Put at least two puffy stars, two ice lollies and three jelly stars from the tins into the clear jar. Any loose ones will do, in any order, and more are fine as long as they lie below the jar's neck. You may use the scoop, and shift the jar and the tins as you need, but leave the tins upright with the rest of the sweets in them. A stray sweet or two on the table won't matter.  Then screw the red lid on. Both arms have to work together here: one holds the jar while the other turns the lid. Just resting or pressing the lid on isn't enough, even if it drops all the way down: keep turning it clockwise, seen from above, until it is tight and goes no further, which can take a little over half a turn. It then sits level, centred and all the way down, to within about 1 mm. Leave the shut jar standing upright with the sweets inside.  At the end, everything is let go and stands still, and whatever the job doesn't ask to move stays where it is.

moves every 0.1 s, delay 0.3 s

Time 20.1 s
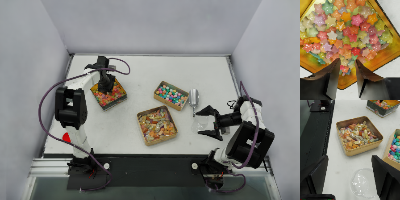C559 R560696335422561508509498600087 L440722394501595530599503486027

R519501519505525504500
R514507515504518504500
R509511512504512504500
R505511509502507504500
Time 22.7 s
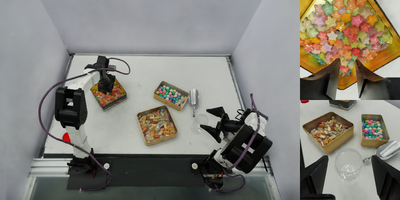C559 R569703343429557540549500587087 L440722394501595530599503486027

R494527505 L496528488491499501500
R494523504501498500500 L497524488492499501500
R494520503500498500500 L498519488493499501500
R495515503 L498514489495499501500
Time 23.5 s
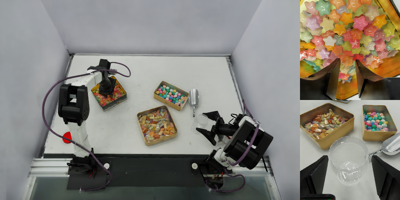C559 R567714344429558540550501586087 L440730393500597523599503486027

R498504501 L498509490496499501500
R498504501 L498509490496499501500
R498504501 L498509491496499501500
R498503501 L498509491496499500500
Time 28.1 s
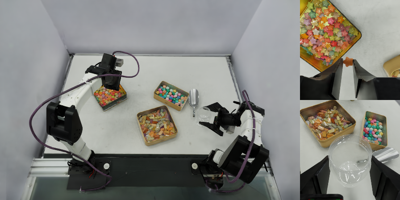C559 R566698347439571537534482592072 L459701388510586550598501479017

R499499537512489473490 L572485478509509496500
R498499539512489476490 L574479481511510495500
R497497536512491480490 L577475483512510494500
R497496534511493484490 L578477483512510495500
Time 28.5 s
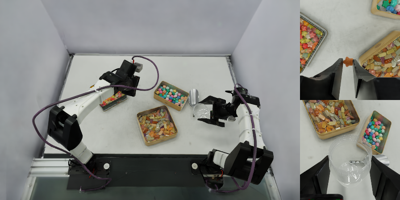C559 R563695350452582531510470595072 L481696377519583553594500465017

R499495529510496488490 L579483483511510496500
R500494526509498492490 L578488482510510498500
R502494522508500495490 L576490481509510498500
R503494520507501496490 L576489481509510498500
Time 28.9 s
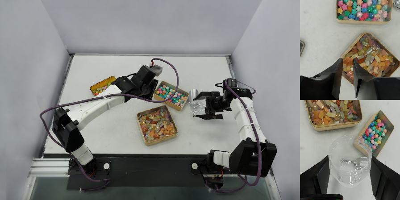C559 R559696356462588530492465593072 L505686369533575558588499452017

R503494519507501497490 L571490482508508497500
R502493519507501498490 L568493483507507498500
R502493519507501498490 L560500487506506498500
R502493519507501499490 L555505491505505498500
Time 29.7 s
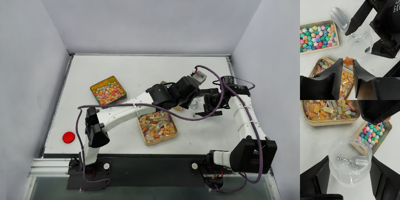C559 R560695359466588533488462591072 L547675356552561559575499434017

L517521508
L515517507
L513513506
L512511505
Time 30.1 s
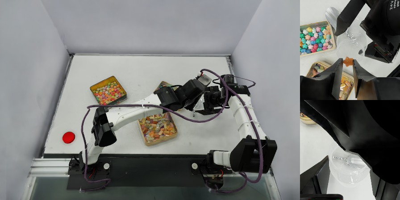C559 R560694362467587536488458590072 L551681357551563558575501434017

L511511504
L511512504
L510512504
L510512504
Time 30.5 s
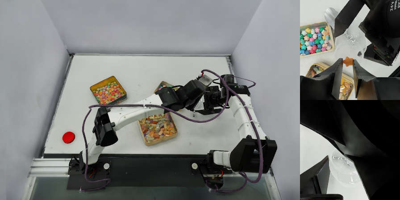C559 R560694362468587536488458590072 L552682357551563558575501434017

L508511504
L505508503
L502503501
hold
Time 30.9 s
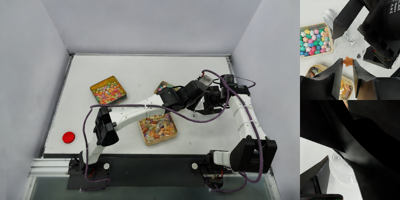C559 R560694362468587536488458590072 L554683358551563559575500434017

hold
hold
L499501498
L499501498
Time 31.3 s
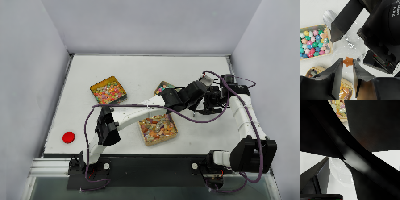C559 R560694362468587536488458590072 L555684359551562559575501434017

L499501498
L499501498
L499501498
L499501498
L499501498
L499501499
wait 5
L499501500500500501510
L499501499500500501510
L499501500500500501508
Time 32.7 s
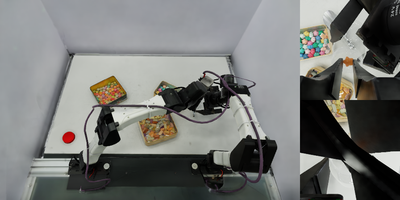C559 R560694362468587536488458590072 L555684359551562559575501434017

hold
hold
hold
L493495494499501502500
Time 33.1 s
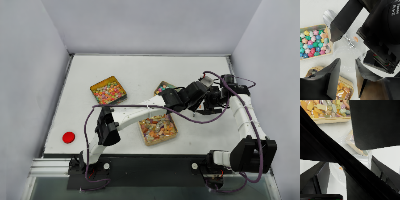C559 R560694362468587536488458590072 L555685359551562559575502434027

L486491488498503504500
L474483490498505504500
L464472493498507503500
L448473509498507502500
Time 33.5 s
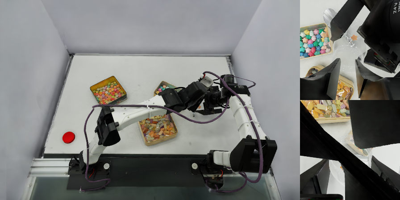C559 R560694362468587536488458590072 L554686358549564559575503433027

L436481524497506502500
L425500540497504505500
L424515544496504507500
L429523539496506507500
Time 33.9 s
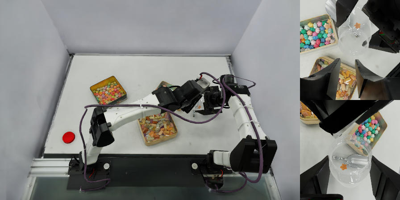C559 R560694362467587536488459590072 L541682357549568554570506429027

L435522536496508506500
L437518536497508504500
L437514538498508503500
L435514538499507503500
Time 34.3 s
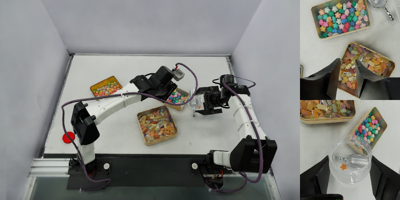C559 R560694362467587536488459590072 L514691372538577551571511430027

L435515538499507503500
L435517537498507504500
L435518537498507504500
L434523536496507505500
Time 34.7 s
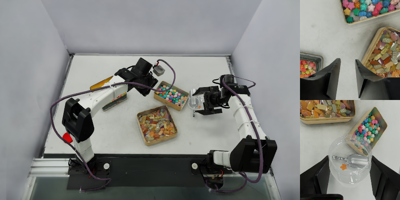C559 R560694362467587536488459590072 L494697383532582547570513430027

L433531535493507506500
L434534536492504506500
L436527539493502504500
L451525533494501501500
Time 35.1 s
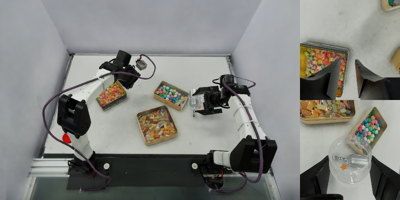C559 R560694362467587536488459590072 L470702396527584546569517429027

L465526526494501500500
L485529511492502498500
L497529503491503497500
L504522499493503496500
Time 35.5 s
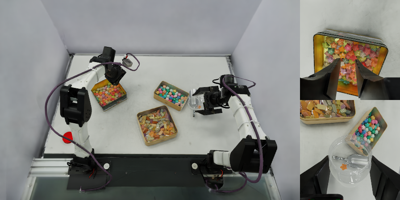C559 R560694362467587536488459590072 L447714409518590540570517431027

L505513499495502496500
L505504500498501496500
L505501501498501496500
L505500501499501496500
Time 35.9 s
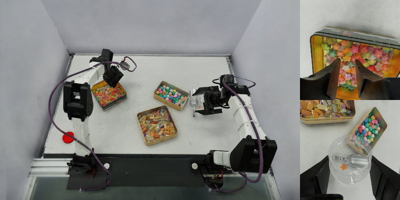C559 R560694362467587536488459590072 L445722409517593534569514429027

L505500501499501496500
L504500501499501496500
L504500501499501496500
L504500501499501496500
L504500500499501497500
L503500500
hold
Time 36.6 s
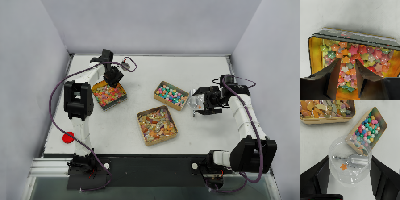C559 R560694362467587536488459590072 L446723409518593533568512428027

hold
hold
hold
hold
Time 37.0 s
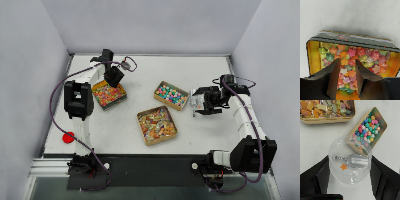C559 R560694362467587536488459590072 L447723409521592532568510427027

hold
L501505499499499500500
L502510499497499500500
L502517498495499501500
L501522497494499501500
L500522496494499501500
L499518495495499501500
L499514496496499501500
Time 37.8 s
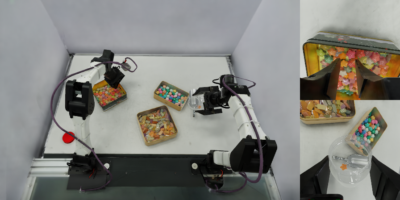C559 R560694362467587536488459590072 L447726409520593529568508427027

L499511497497499500500
L499507497
L500505498
L500505497
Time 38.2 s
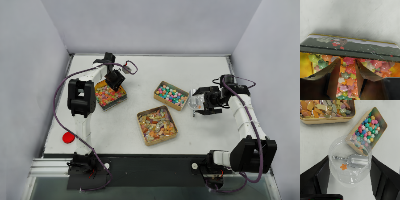C559 R560694362467587536488459590072 L447732408520595524568505427027

L500505498
L500505497
L500505497
L501505497
L500505498
L500505498
L500505498
L500505498
L500505498
L500505498
L500505498499499500487
L500504498499499500487
L500505497499499501490
L498504497
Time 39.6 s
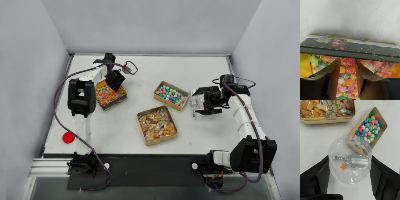C559 R560694362467587536488459590072 L447732408520595525568505427024

L498505497
L498504498
L498493500502499501507
L499481502505500500500
L499462504509500500500
L500444506514500499500
L500428507517500498500
L500415508521500498500
L500426507519500498500
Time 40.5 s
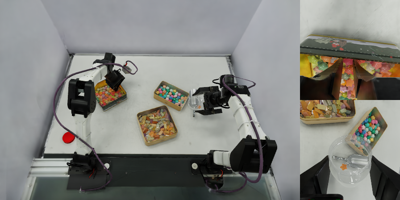C559 R560694362467587536488459590072 L447732408520595525568504427017

L499445505514499499500
L499465503509499500500
L499477502506499500500
L499478502506500500500
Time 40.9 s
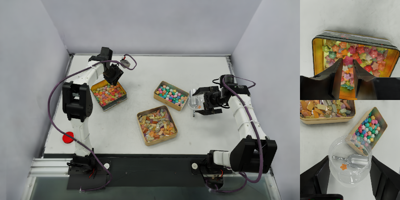C559 R560694362467587536488459590072 L448715410522590537568513428017

L499478502506500500500
L499479502506500500500
L499480502505500500500
L499485502504500500500
L499493502
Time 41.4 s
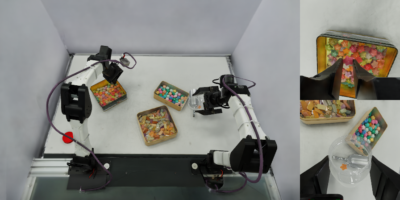C559 R560694362467587536488459590072 L448714410523590538568513428017

L499500502
L499502502
L499502502
L499502501
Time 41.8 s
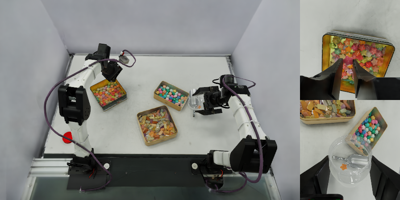C559 R560694362467587536488459590072 L448709410523588542568516429017

L500502501
L500502501
L500502501
L500502501
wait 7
L507499500501498498500
L514495498501496496500
L531489488502495494500
L547484478502496492500
L563476465503498491500
L571465459506498489500
L573459458508498488500
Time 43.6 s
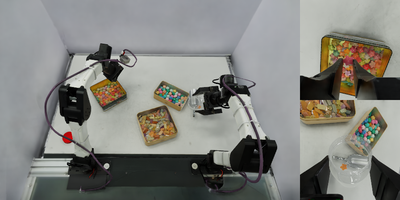C559 R560694362467587536488459590072 L451710410524587543570515430017

L572460458507497488500
L571463459506497488500
L570468459505497489500
L569471458505497489500
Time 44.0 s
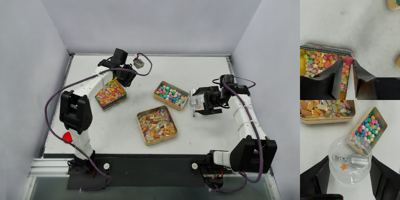C559 R560694362467587536488459590072 L477701395533583545568512428017

L568470458505496489500
L568466459505496488500
L568462461506496487500
L570456464507497486500
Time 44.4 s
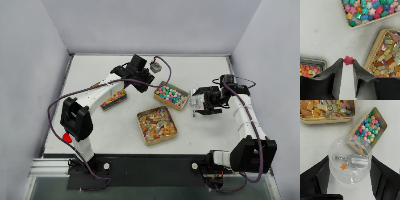C559 R560694362467587536488459590072 L498695384541579546567509426017

L572457466507498486500
L571466468506498487500
L569476470505499489500
L562484476504499490500
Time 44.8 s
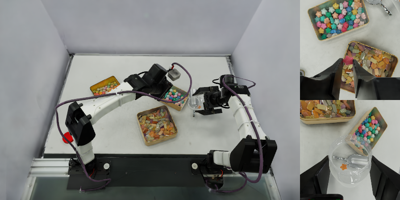C559 R560694362467587536488459590072 L520686369549573548564506424017

L559484482504500490500
L546492493503499491500
L536499502503498493500
L523507508502497495500
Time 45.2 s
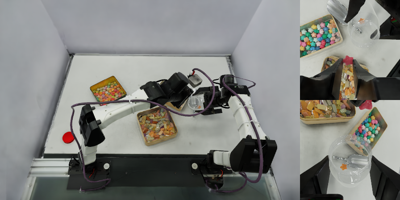C559 R560694362467587536488459590072 L542681357558566548561504421017

L517509510501497496500
L513503508501497496500
L511498507501497496500
L508494506502498496500
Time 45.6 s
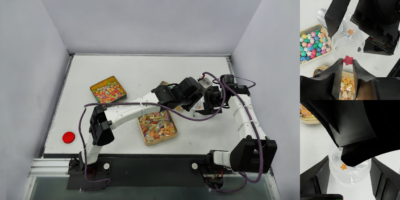C559 R560694362467587536488459590072 L552684356559565548560503420017

L507490505502498495500
L505490504502498495500
L505490504502498496500
L504491504501498496500
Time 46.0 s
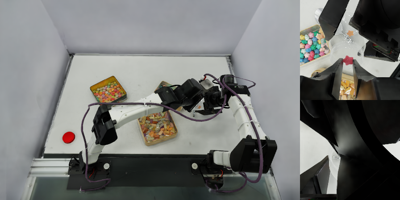C559 R560694362467587536488459590072 L553687357559565548561503421017

L504491504501498496500
L504491503501498496500
L503492503501498497500
L502494502
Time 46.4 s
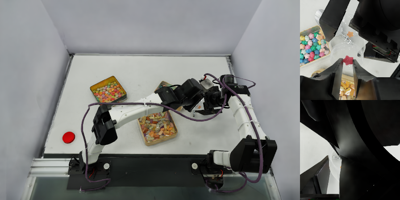C559 R560694362467587536488459590072 L554687357559565548561503421017

L501496501
hold
L500502499
L499503499
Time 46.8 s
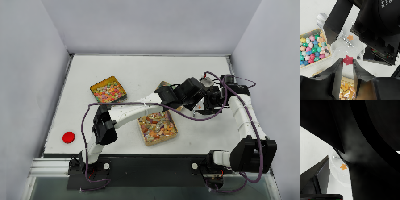C559 R560694362467587536488459590072 L555685358560562550562502422017

L500502499
L499502499
L499502499
L500502499
L500502499
L499502499
L499502499
L499502499
L499502499
L499502499
L499502499
L500502499
L500502500500500501514
L499502500500500500510
L499502499500500500507
hold
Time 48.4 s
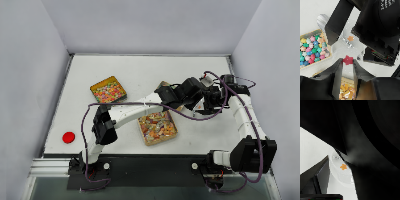C559 R560694362467587536488459590072 L555684359560562550563502422018

L500502499
hold
hold
L493494496499498500500
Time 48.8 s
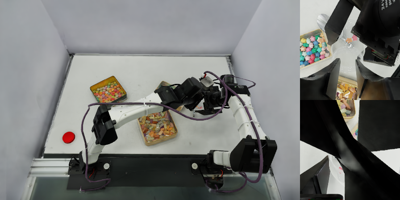C559 R560694362467587536488459590072 L555684359560562550563502422028

L486487493498497500500
L472478496496491498500
L457469500495486495500
L438474512493479495500
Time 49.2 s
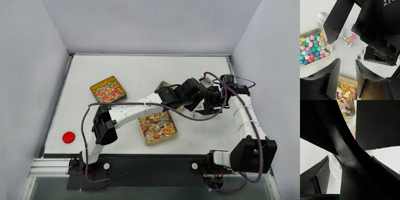C559 R560694362467587536488459590072 L554686358559563550563502423028

L425482525492474495500
L416498538491471497500
L413513544489470499500
L415521541489471500500
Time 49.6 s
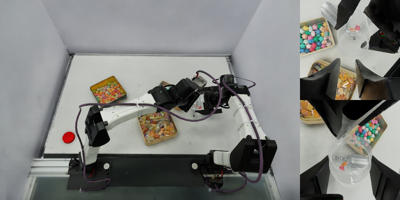C559 R560694362467587536488459590072 L545682357555565552571497429028

L419520537489472499500
L421517535490472498500
L421514535491473498500
L421514534491473498500
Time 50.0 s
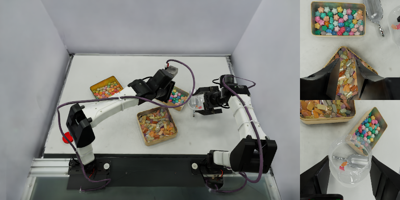C559 R560694362467587536488459590072 L519688370538571560588492454028

L421516533490473498500
L421518530489473498500
L421519528488473498500
L421522527487473498500
